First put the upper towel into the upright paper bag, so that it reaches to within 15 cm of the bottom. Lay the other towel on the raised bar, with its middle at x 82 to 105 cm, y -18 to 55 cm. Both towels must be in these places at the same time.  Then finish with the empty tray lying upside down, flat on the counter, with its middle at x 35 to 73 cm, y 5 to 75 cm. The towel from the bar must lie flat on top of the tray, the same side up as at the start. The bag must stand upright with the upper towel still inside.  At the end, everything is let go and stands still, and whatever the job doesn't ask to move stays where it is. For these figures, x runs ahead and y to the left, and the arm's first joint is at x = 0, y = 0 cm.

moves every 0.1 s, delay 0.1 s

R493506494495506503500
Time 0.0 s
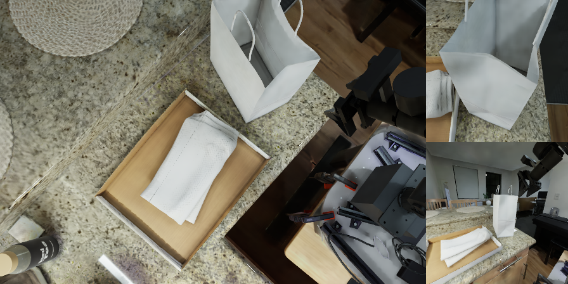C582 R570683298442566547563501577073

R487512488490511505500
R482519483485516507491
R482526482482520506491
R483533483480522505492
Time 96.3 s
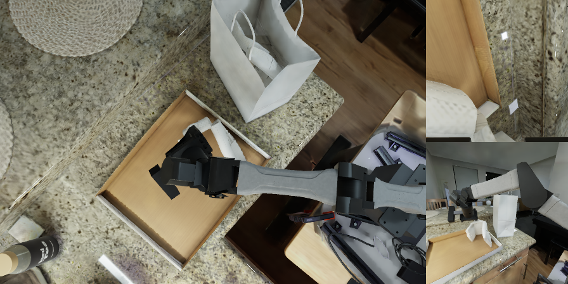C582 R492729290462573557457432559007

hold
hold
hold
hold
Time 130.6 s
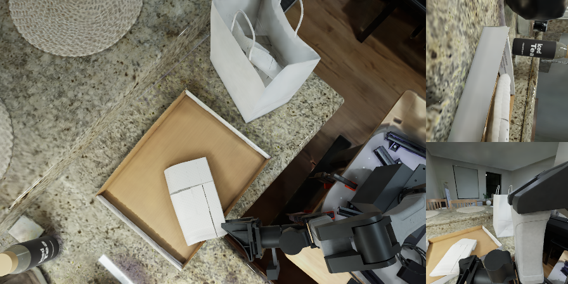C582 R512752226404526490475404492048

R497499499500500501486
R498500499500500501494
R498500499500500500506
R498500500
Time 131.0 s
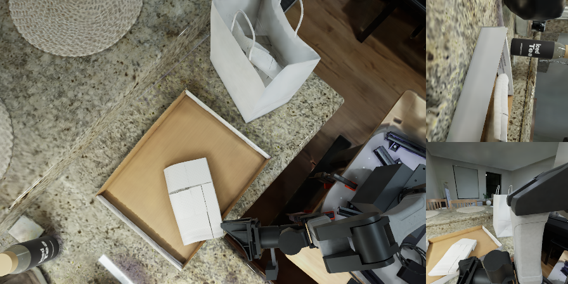C582 R512751225404525490475403493035

hold
hold
R500501500500500500488
R500501500500500500488
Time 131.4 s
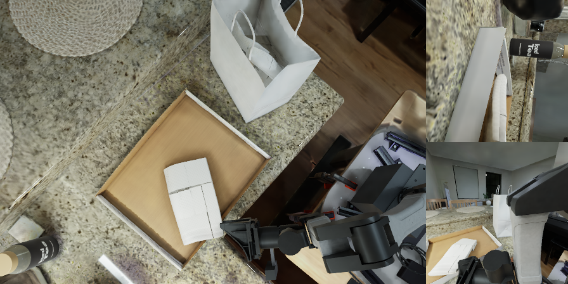C582 R512751225404525490476403493030

hold
hold
hold
hold
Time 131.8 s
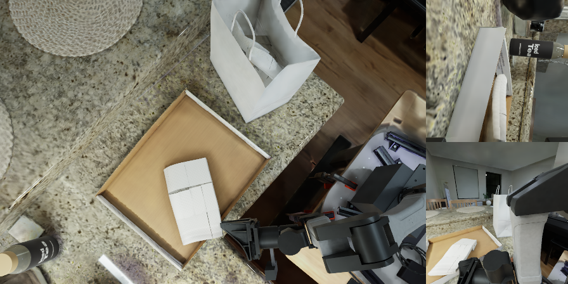C582 R512751225404525490476403493024

hold
R500500500500500500490
R500500500500500500490
hold
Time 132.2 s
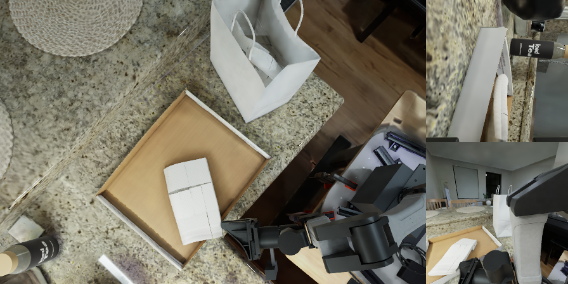C582 R512751225404525490476403493013

hold
hold
hold
hold
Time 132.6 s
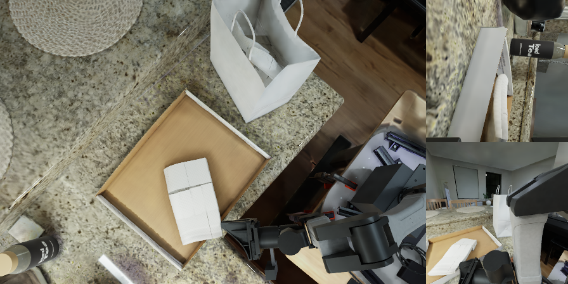C582 R512751225404525490476403493014

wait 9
R506496501501500493500
R511492501501500485500
R511481501501500482507
R503464499498500486507
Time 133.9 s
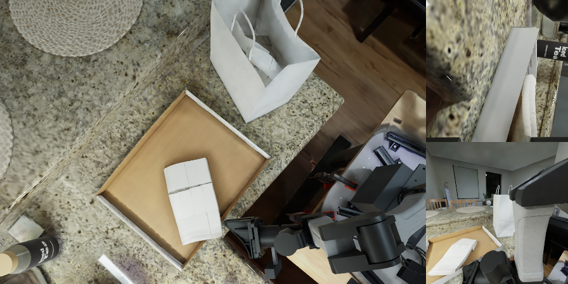C582 R515757226410542492459410488015

R497464498497501486506
R494471498497501485500
R489471497497501486500
R485467495497501487500
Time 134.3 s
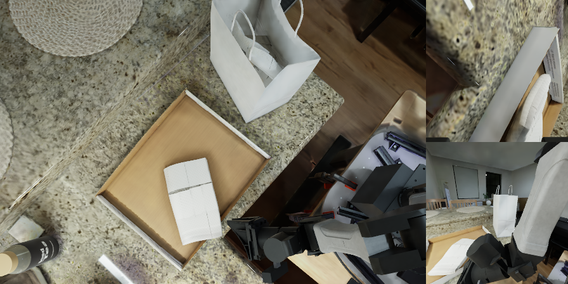C582 R517753227425566494436425485021

R484466495497501487500
R483466494497502488500
R483471495497502490500
R483476495497502492500
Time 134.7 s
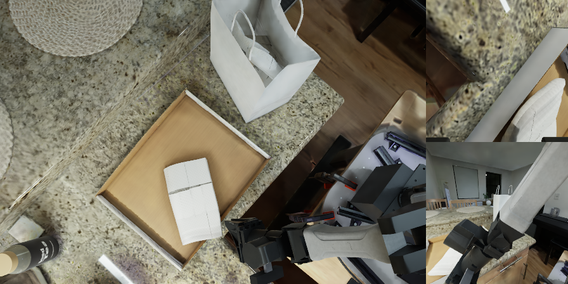C582 R516750227443582497419444484021

R484487495497501495500
R488500496497501496500
R495511497498501494500
R501511499499501495500
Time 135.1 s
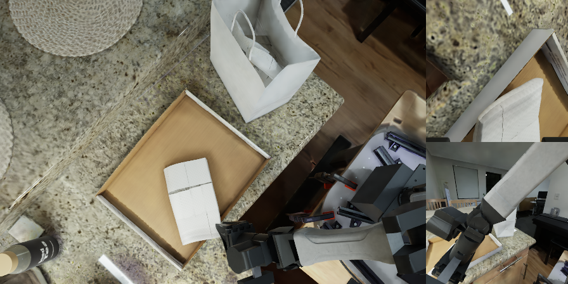C582 R510745226448586496416448485021

R498507499499502497500
R496504499499502498500
R495505499499502498500
R496507499499502497500
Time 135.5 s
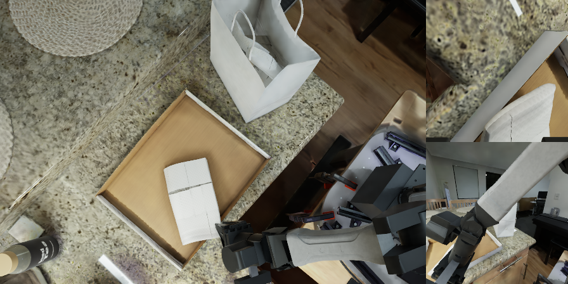C582 R510748225452588496413452484021

R499505499499502498490
R499502499498502499490
R500500500498501500495
hold
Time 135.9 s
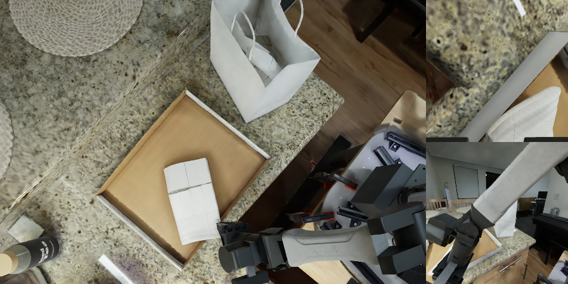C582 R509750225454589496413454485009

hold
hold
R500499499499501500496
hold
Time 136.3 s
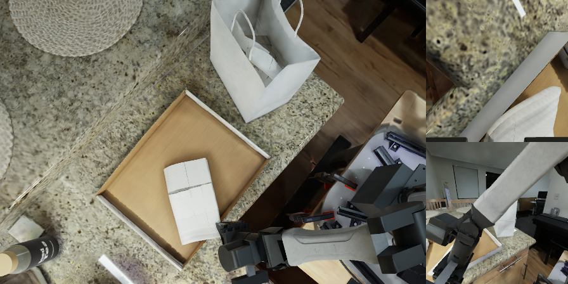C582 R509750225454589495412454485008

hold
hold
hold
hold
